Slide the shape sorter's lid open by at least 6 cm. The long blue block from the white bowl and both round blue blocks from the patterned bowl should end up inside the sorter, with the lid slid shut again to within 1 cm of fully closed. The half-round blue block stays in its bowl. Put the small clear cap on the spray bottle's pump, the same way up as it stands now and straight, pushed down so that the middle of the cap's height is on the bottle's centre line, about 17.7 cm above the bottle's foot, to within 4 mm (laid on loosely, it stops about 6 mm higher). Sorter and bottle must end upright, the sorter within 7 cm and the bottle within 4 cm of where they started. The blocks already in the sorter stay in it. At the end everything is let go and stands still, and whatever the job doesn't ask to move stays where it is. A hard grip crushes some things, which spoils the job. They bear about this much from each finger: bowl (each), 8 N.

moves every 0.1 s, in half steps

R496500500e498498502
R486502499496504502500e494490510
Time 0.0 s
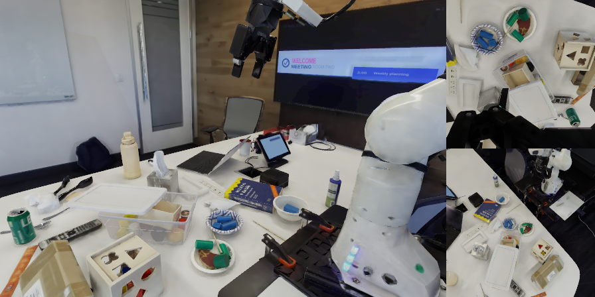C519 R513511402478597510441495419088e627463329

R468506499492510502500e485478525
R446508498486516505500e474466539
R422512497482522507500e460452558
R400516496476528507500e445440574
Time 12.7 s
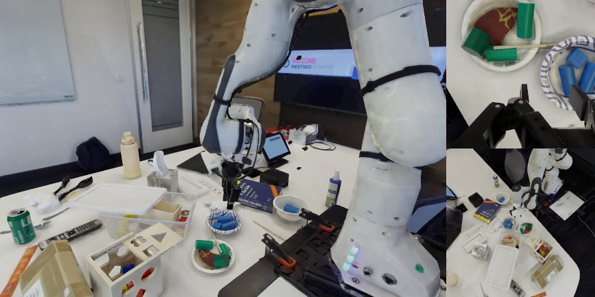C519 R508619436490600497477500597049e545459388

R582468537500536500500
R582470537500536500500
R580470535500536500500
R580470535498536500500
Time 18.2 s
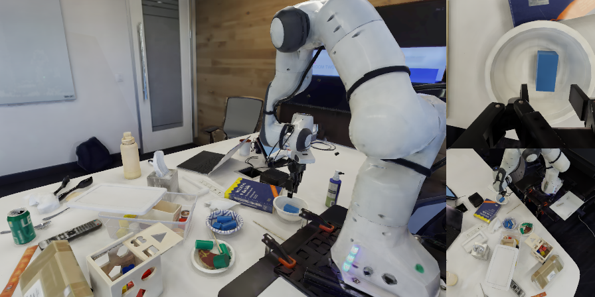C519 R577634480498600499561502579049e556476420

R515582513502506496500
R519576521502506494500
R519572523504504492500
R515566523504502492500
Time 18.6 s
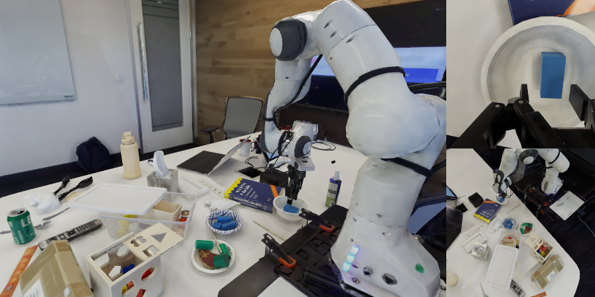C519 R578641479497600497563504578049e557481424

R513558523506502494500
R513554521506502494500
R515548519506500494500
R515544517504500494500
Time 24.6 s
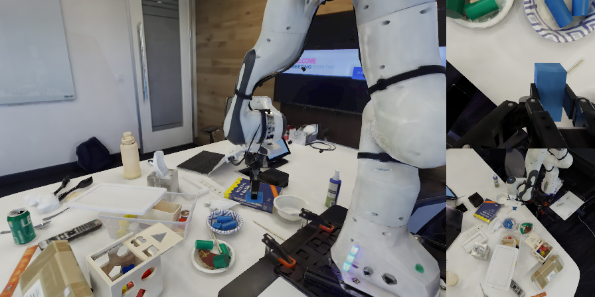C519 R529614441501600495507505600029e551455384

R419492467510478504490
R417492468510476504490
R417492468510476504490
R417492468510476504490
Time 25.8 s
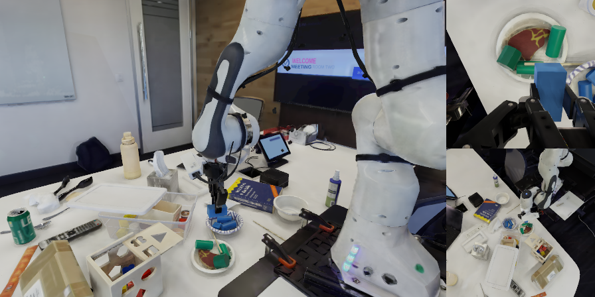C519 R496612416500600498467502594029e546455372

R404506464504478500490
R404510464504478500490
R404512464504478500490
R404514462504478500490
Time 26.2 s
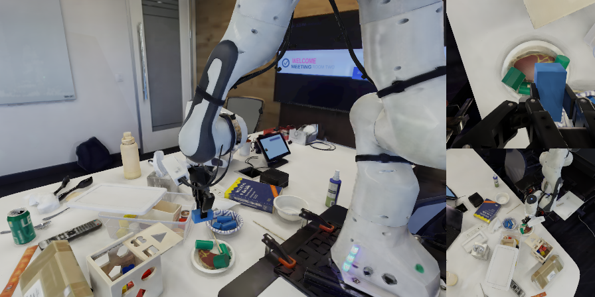C519 R485611408500600498454502589029e543456369

R402514462504480500490
R402514460504480500490
R400514460504480500490
R400514458504480498490
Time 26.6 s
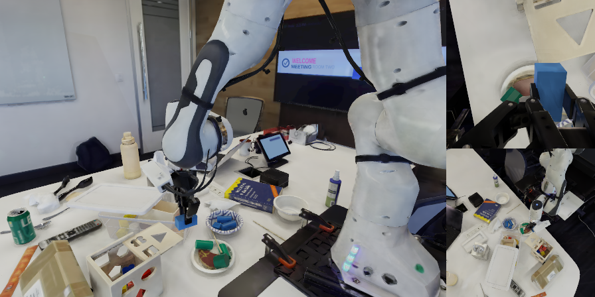C519 R474611400500600499444501583029e539458366

R400516458502482498490
R398516456502482500490
R398518456502482500490
R400518454504482500490
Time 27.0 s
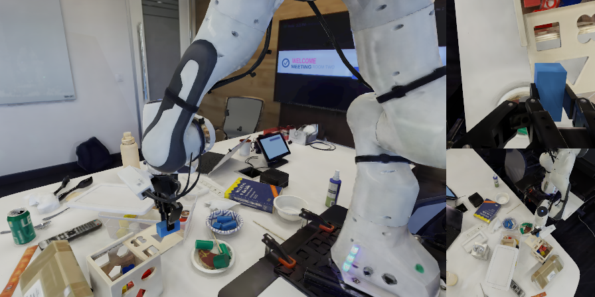C519 R462611392500600498435501576029e535461363

R400518452504484500490
R400520450502484500490
R398520450502486500490
R402520454502486500490
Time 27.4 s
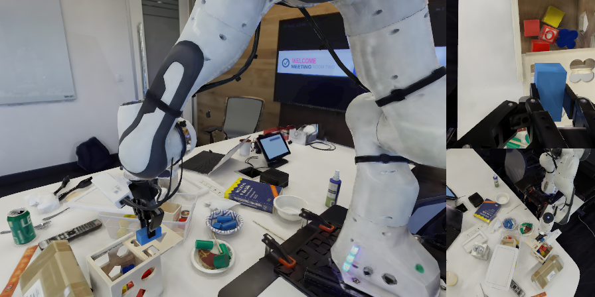C519 R451610384500600499428501569029e531464360

R410520460502490500490
R420522465502492500490
R441522478
R447522482
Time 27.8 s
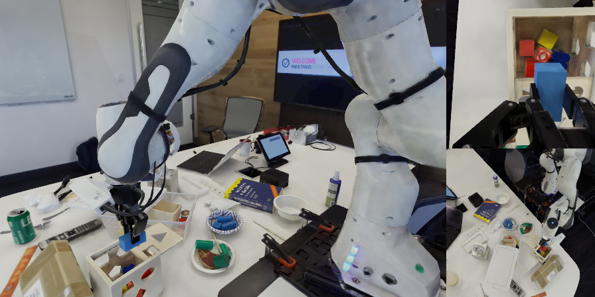C519 R443611379500600499424501566029e528468358

R453520484502498500490
R453520482
R455518480
R457520480
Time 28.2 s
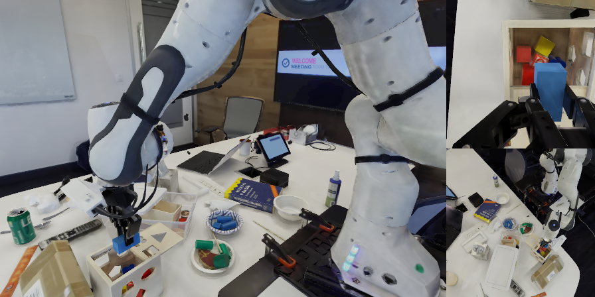C519 R439611378500600499423501564029e526469357

R459520482502500500490
R461520484
R463520484
R467520487
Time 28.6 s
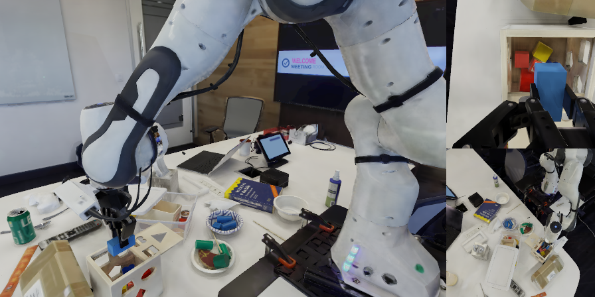C519 R437611376500600500423500564029e525470356

R472518489
R476518491
R478518493
R478518493
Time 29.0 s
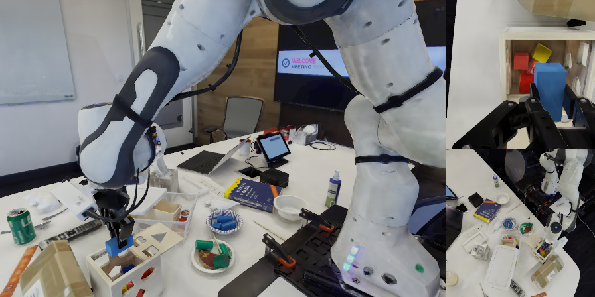C519 R436611376500600500423500564029e525471356

R478518493
R482518495
R486514497
R492508500
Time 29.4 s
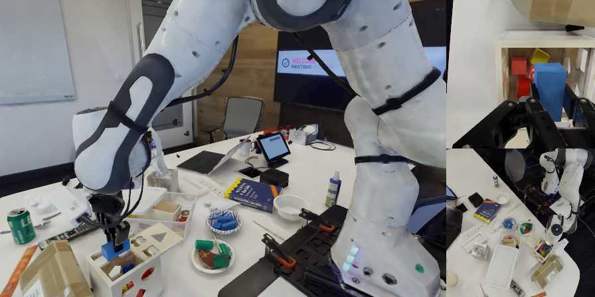C519 R434613375500600500423500564029e523473355

hold
hold
R502494502
R504494500
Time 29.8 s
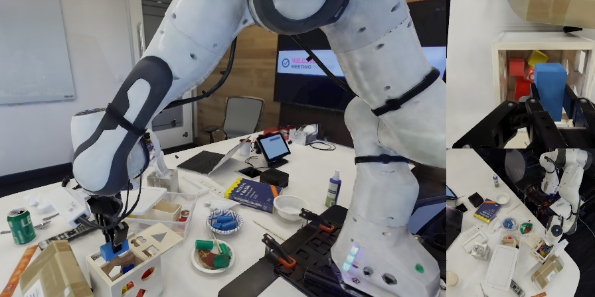C519 R433614375500600500424500564029e522474355

R504496500
R506496498
R504496498
R504496498
R504496498
R504496498
R506520500
R506546500
R506570500
R502590502
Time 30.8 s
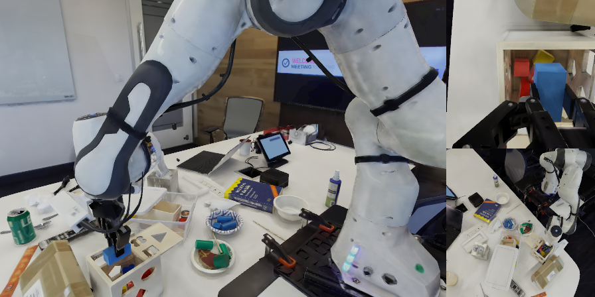C519 R435618374502600499424502565029e521476356

R494576504
R486576507
R480568505500498506490
R476564505500498506490
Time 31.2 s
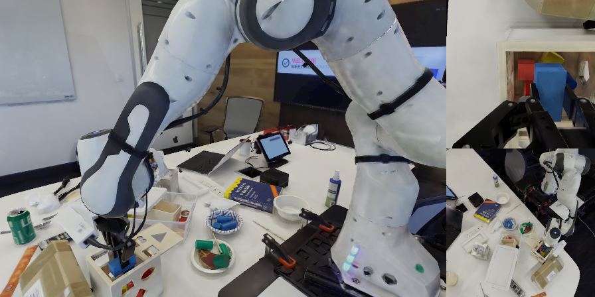C519 R437626374504600500424503564029e518480356

R476550505500498508490
R476546505500498508490
R478544505500498508490
R478542505500498506490
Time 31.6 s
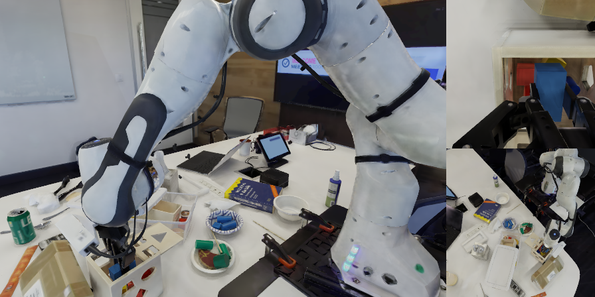C519 R436631374503600500424503565030e516483357

R478540505500498506490
R478540505500498508490
R480540505500498508490
R482540505500498508490
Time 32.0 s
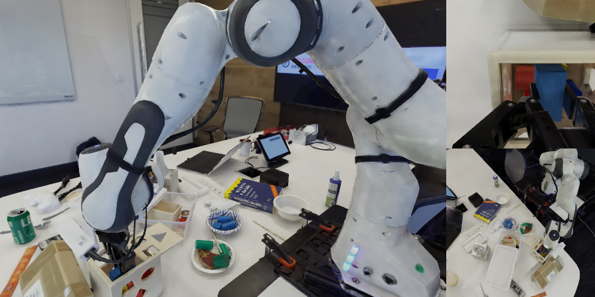C519 R436634374503600500424503565030e515485357

R482538507500498506490
R482532507500498506490
R480526507500498506490
R480522505498498508490
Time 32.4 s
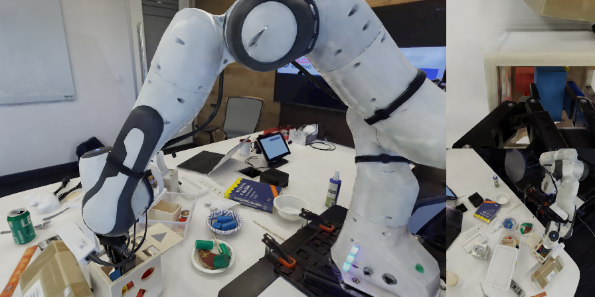C519 R436636374504600500424503565030e514487357

R482520505498498508490
R484520505500498508490
R484520507500496506490
R488518505
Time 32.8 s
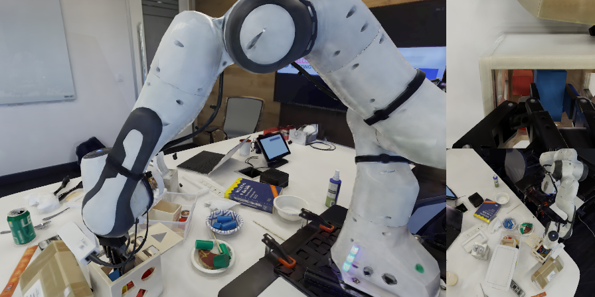C519 R435637374502600499423502564030e513488357

R490514502
R492506502
R496500502
hold
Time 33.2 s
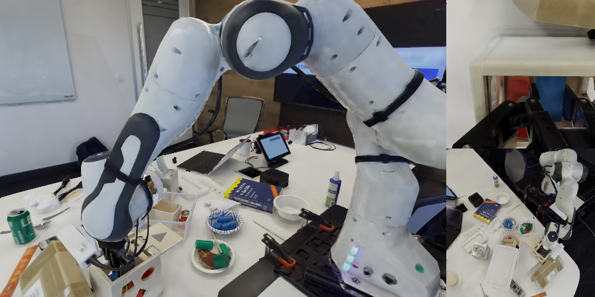C519 R434638375500600499423501564030e512490357

R500496500
R502496502
R504496502
R504498502
R504498502
R504498500
R504498500
R504498500
R504498500500500500514
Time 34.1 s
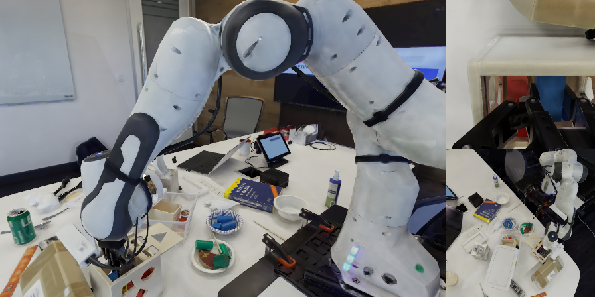C519 R433638375500600500423500564030e512490357

R504498498500500500508
R504498498500500500508
R504498498
R504498500
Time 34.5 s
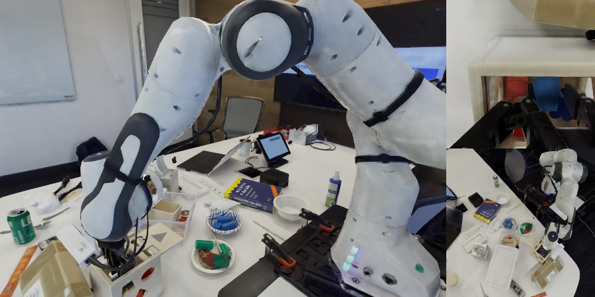C519 R433638375500600500423500564037e512490357

R504498500
R504498500
R504498500
R502496500
R502496500
R500496500
R508454506
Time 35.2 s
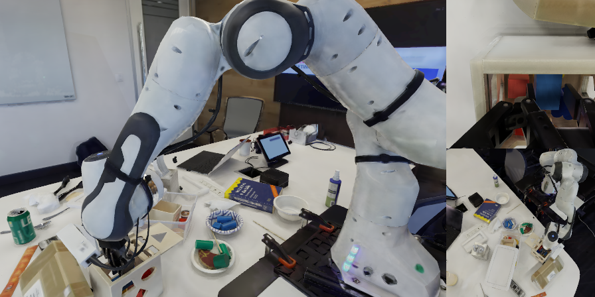C519 R434638375500600500423501564037e513488357

R515414513
R533394531
R554388544500502498500
R572408551500504496500
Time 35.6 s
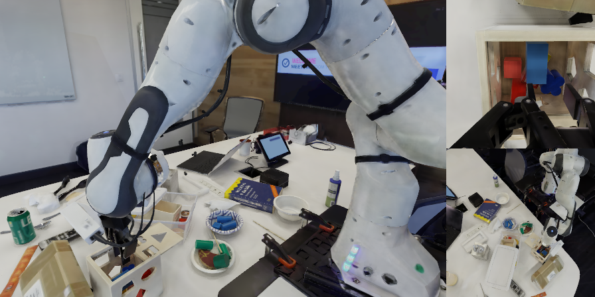C519 R436625380498600501424498565037e518479358

R582432555
R584454554500504496500
R580468555500504498500
R575476559502506500500
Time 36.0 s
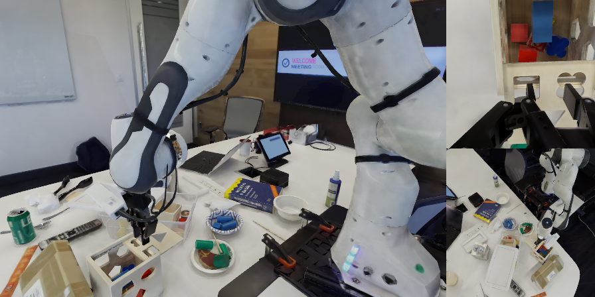C519 R446618388499600501425499567037e525471360

R569480561502506502500
R565484563504506504500
R563486563504506504500
R563488563504508506500
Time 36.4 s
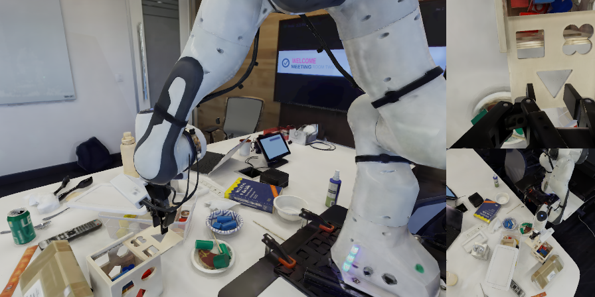C519 R458616398498600503429497570037e530466364

R561490563502508506500
R559490564502508506500
R559490566502508506500
R557490566504510506500
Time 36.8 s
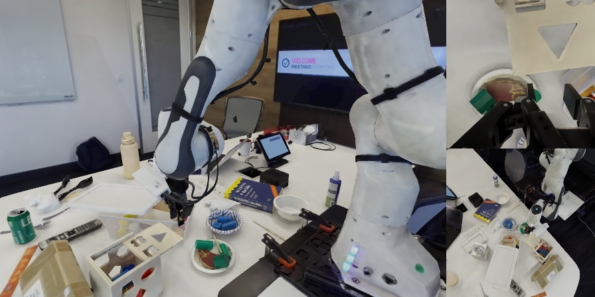C519 R469616408497600505432494573037e533463368

R557490564504510506500
R555490564504510506500
R555492564502508506500
R553492566502508506500
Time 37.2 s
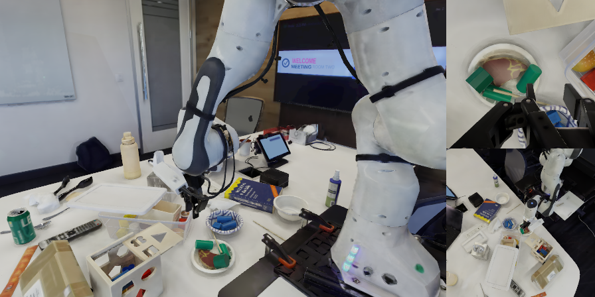C519 R479616418496600507436492577037e536461371

R553494568502508506500
R551496566504510506500
R549500564504510508500
R549504560504508508500
